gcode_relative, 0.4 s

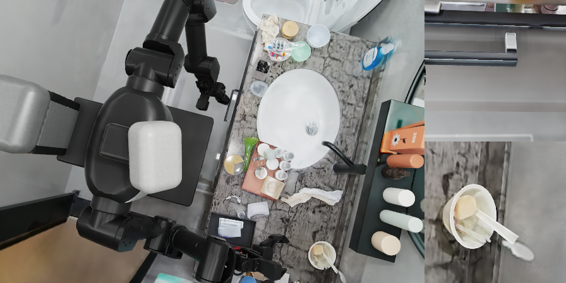R 596 -244 556, 82 9 -56, 13 -99 2, 92. L 225 318 220, 47 -18 -86, -88 0 -48, 0. Camera 234 12 1630, -2 7 -100, 97 26 0

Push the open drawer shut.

T2 G91 G1 X19.3 Y0.4 Z0.4 A0.0 B-0.2 C0.1 S0.0
